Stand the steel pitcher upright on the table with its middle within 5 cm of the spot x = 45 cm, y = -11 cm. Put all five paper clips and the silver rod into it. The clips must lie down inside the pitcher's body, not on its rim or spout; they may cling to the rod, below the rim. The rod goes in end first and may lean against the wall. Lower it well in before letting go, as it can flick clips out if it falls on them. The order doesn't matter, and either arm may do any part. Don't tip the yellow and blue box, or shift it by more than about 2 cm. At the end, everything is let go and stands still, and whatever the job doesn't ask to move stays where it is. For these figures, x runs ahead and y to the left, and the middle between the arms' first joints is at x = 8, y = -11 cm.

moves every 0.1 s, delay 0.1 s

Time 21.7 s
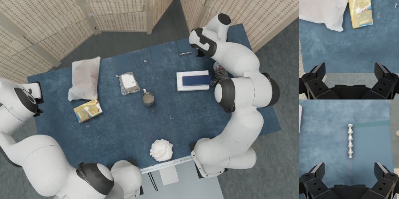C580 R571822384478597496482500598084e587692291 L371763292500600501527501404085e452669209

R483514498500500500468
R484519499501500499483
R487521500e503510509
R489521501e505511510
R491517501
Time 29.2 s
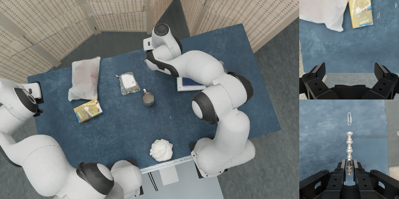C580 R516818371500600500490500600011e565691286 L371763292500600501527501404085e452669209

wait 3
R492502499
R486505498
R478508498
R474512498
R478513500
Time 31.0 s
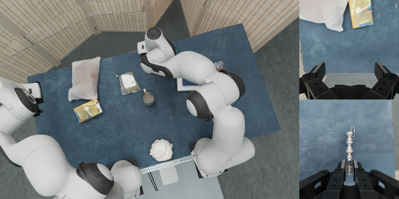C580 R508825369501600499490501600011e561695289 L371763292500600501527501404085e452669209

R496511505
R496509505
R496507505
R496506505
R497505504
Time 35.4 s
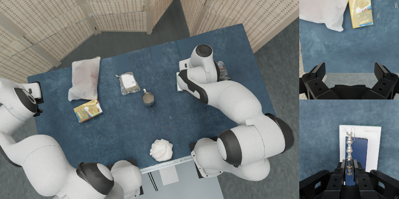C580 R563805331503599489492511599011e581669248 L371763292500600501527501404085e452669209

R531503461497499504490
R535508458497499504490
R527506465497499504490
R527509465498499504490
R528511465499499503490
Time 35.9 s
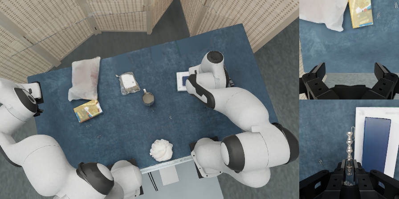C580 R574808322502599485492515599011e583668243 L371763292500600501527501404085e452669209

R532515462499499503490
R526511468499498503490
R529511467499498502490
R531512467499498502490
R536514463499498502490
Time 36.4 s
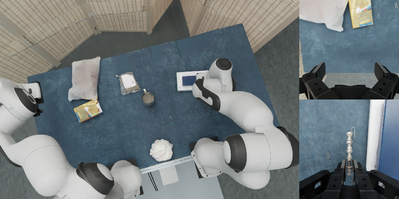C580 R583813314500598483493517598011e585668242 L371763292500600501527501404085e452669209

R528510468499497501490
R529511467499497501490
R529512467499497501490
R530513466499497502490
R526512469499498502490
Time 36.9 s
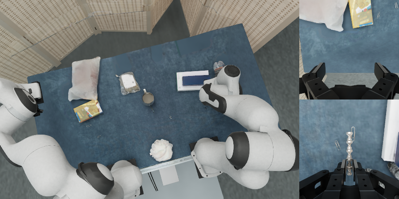C580 R594818306500598481492519598011e586668242 L371763292500600501527501404085e452669209

R522513473
R517514477
R513515479499497501490
R509517482498497501490
R506518485498497502490
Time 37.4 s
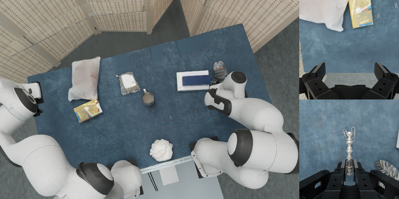C580 R601821301500598481493519598011e588668241 L371763292500600501527501404085e452669209

R503515488498498502490
R503514489498498502490
R503513489498498502490
R503513490
R503513491
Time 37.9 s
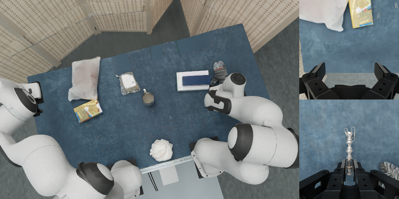C580 R602824300500598480492519598011e589669246 L371763292500600501527501404085e452669209

R503514491
R503514491
R503512491
R503509491
R504507492
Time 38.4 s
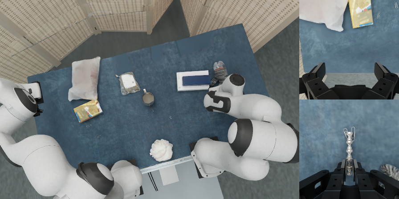C580 R601827299500598480492520598011e589669249 L371763292500600501527501404085e452669209

R504505493
R504504493
R504504493
R503504493
R501504494
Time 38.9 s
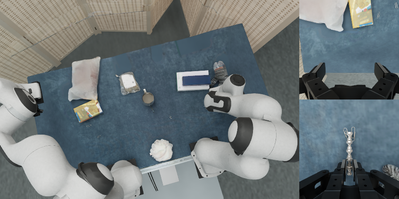C580 R602828298499598480491520598011e590669250 L371763292500600501527501404085e452669209

R499503496
R498501498
R497500499
R497499500
R497499500
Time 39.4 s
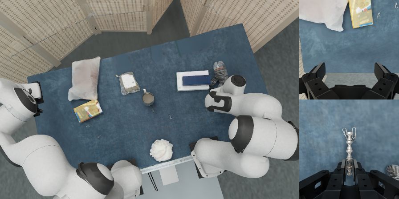C580 R603829297499598479490521597011e590670251 L371763292500600501527501404085e452669209

R498499500
R498499499
hold
hold
hold
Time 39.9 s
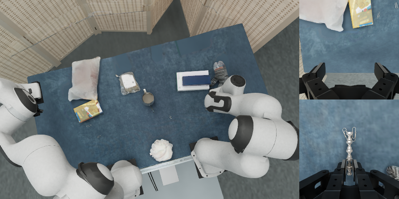C580 R602829297499598479490521597011e590670251 L371763292500600501527501404085e452669209

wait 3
R500496501
R500494501
R500486501
R500479501
R485476502501495500490
R471476505502490500490
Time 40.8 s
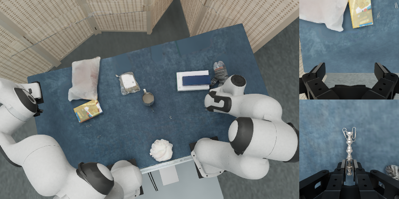C580 R602827297499598479490521597011e589669249 L371763292500600501527501404085e452669209

R465480504503488500490
R457486503503486501490
R453491502502485501490
R451493503502484501490
R463495502502488501490
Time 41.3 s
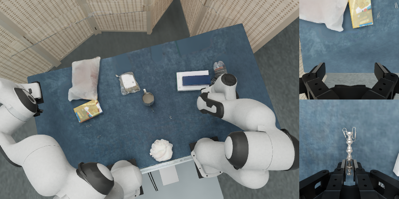C580 R589823300501598483476517595011e585668242 L371763292500600501527501404085e452669209

R463496500502488500490
R461496497502487500490
R455496496503486500490
R464496496503489501490
R463496495503489500490
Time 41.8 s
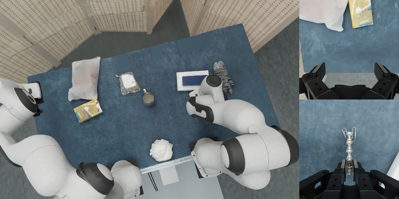C580 R575822300503599485460515590011e582668241 L371763292500600501527501404085e452669209

R461496494503488500490
R455495493503486500490e498499493
R464496494502490500490e500499494
R462496490502490500490
R462496488503489499490
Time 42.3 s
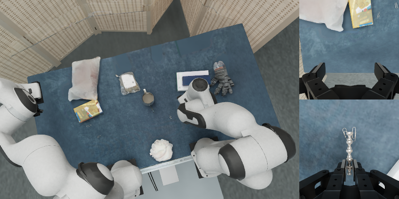C580 R561822298505599488445513583011e580668240 L371763292500600501527501404085e452669209

R459496487503488499490
R466496488503491499490
R470498487502491499490
R475500487502492499490
R478502487502493499490
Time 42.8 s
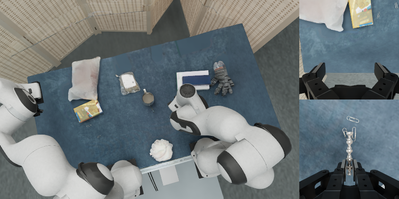C580 R549822294507599491433511574011e578668239 L371763292500600501527501404085e452669209

R482502488502495499490
R488506491
R493509494
R496511497
R496513497
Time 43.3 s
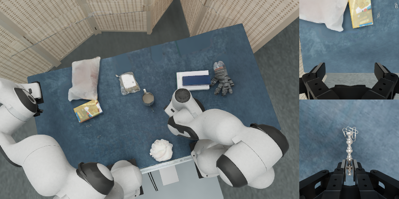C580 R544823291507600494429509570011e577668238 L371763292500600501527501404085e452669209

R496514498
R497515498
R497515499
R497515500
R498512501
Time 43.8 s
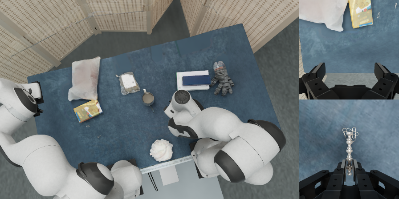C580 R544825290507600494429509570011e576668242 L371763292500600501527501404085e452669209

R498509501
R498507502
R498506503
R498505503
R498505503
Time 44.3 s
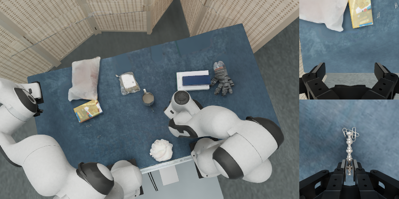C580 R544827290507600494429509570011e575669244 L371763292500600501527501404085e452669209

R498505503
R498504503
R498503503
R499502502
hold
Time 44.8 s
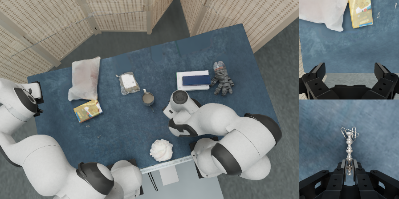C580 R543828290508599493429511570011e574669246 L371763292500600501527501404085e452669209

hold
R501498500
R501498499
R501498499
R501498499
R501498499
R501498499
R501498499
R501496499
R501494499
R501486499
R501477499
R486466495500499501490
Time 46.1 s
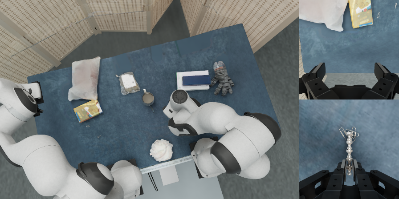C580 R543828291508599493430511570011e574669246 L371763292500600501527501404085e452669209

R469456490
R450451485500496502490
R438450480499495502490
R439458479499496502490
R443466479498497502490
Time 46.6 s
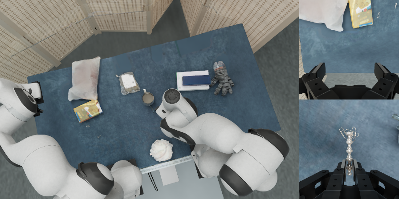C580 R531815289508599494428510568011e578668233 L371763292500600501527501404085e452669209

R449474480498498502490
R464484484497500501490
R463491483497500501490
R459496482496500501490
R451499479495499501490
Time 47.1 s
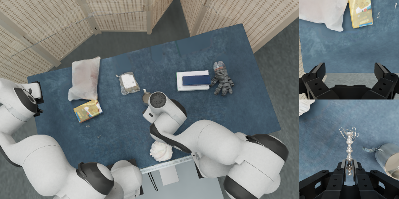C580 R516806286507600497425508566011e579668229 L371763292500600501527501404085e452669209

R458502480495499501490
R455507480494499501490
R453511480494500501490
R448513479494499501490
R456512482495499500490
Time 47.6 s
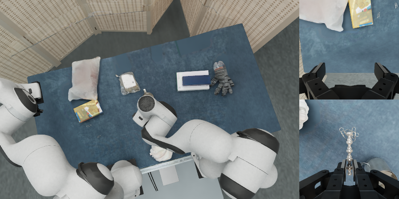C580 R503806281506600496424507565011e574668233 L371763292500600501527501404085e452669209

R455513483496499500490
R453514485497498500490
R448515484497498501490
R457513485497498501490
R455514484497498500490
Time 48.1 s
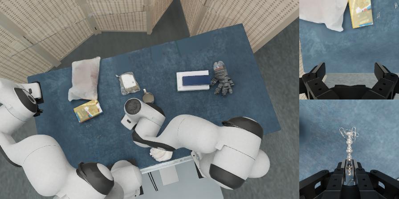C580 R488809277505600494423508564011e566670242 L371763292500600501527501404085e452669209

R454514484497498500490
R448514483497498500490
R457512484497498500490
R455513483497498500490
R454514483497498500490
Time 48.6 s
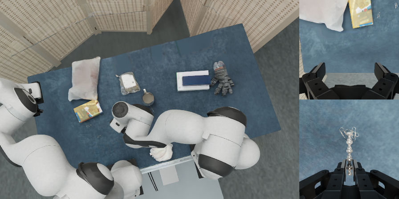C580 R475812274504600494422507562011e557674249 L371763292500600501527501404085e452669209

R450514482497497500490
R459512484497498500490
R457512484497498499490
R456513485498498499490
R451513484498498499490
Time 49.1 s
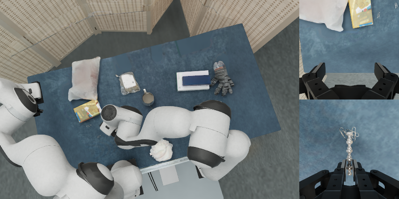C580 R461815270503600492420507560011e549680255 L371763292500600501527501404085e452669209

R459511485498498499490
R458512485498498499490
R456513485498498499490
R453512485498498499490
R459511486498498498490
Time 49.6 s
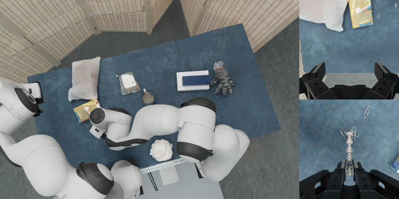C580 R447818267502600492419506558011e540686259 L371763292500600501527501404085e452669209

R463513487
R468513488499498499490
R471513489
R478510490
R484510491
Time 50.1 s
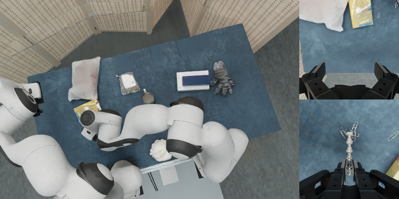C580 R437822264502600491418507557011e533693261 L371763292500600501527501404085e452669209

R489510492
R492507493
R493507493
R492507493
R492507493
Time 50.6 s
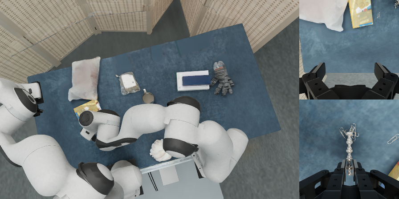C580 R435826264503600491418507557011e530696261 L371763292500600501527501404085e452669209

R491508492
R491509492
R491509492
R490507492
R490505492
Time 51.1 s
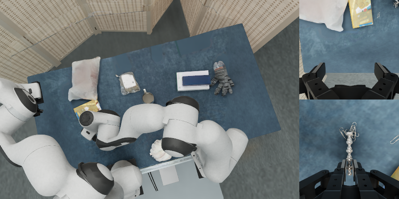C580 R436828264503600491418508557011e529697262 L371763292500600501527501404085e452669209

R490503492
R490502492
R491502492
R492502493
R495502496
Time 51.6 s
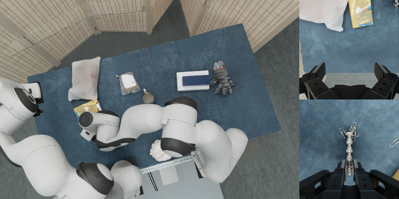C580 R434829263503600491418508557011e528698261 L371763292500600501527501404085e452669209

R497501499
hold
hold
R502500501
R502500500
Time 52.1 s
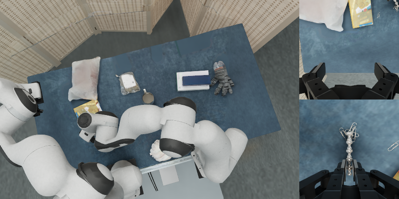C580 R433829262503600491418507557011e528698261 L371763292500600501527501404085e452669209

R502500500
R502500500
R502500500
R502500500
R502500500
hold
R502498500
R502496500
R502488500
R502481500
R496473505501507499490
R491466509503514499490
R486465513504520500490
R484467514505523500490
R483472514505525500490
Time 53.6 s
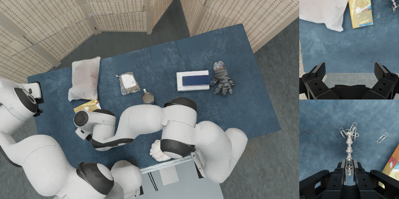C580 R430823266503600493426507567011e528697260 L371763292500600501527501404085e452669209

R483476512505525500490
R482482511504525501490
R481486511504525501490
R486500507502518501490
R489511502500511501490
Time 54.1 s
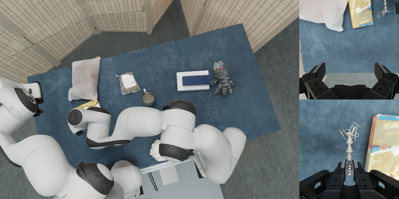C580 R425817273501600501450500587011e527698257 L371763292500600501527501404085e452669209

R492514498499506501490
R493515496498504501490
R492513496499502502490
R491510496499502502490
R491508497
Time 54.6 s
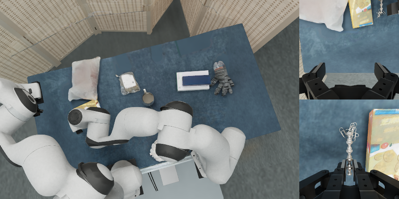C580 R425823273503600501456500590011e524700257 L371763292500600501527501404085e452669209

R491506497
R491505497
R492504498
R492504498
R492504498
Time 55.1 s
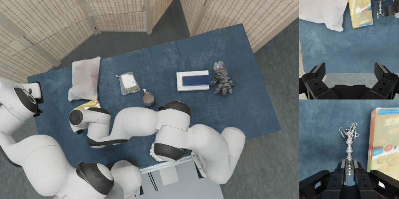C580 R425827273503600501457501590011e523702258 L371763292500600501527501404085e452669209

R492504498
R492503498
R492503498
R492502498
R492502498
R493502497
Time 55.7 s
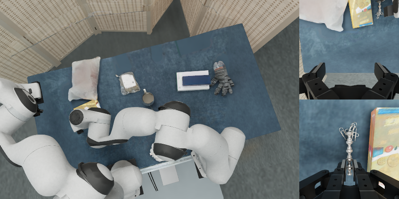C580 R424828273502600501457500590011e522703258 L371763292500600501527501404085e452669209

R494501497
R496501497
R498500498
hold
hold
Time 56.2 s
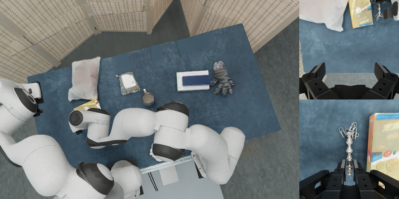C580 R422828273501600501457499590011e522704257 L371763292500600501527501404085e452669209

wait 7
R501497500
R501495500
R501487500
R501479500
R503467500
